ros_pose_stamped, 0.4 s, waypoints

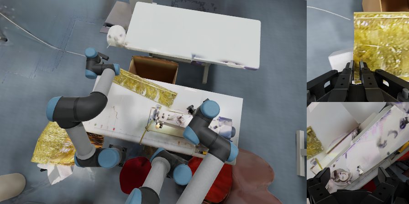R 332 -230 309, 1 -2 -100, -66 -75 1, 85. L 618 493 30, 0 0 -100, -24 -97 0, 9. Camera 145 -20 1250, 24 5 -97, 21 -98 0
right_pose: {position: {x: 0.3317, y: -0.2303, z: 0.3088}, orientation: {x: 0.936, y: -0.353, z: 0.009, w: 0.007}}
right_gripper: {position: 0.0850}
left_pose: {position: {x: 0.6179, y: 0.4933, z: 0.0301}, orientation: {x: 0.993, y: -0.120, z: 0.000, w: 0.001}}
left_gripper: {position: 0.0090}

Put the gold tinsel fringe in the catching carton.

right_pose: {position: {x: 0.3316, y: -0.2302, z: 0.3087}, orientation: {x: 0.936, y: -0.353, z: 0.009, w: 0.007}}
left_pose: {position: {x: 0.6240, y: 0.4677, z: 0.1053}, orientation: {x: 0.993, y: -0.120, z: 0.000, w: 0.001}}
left_gripper: {position: 0.0000}
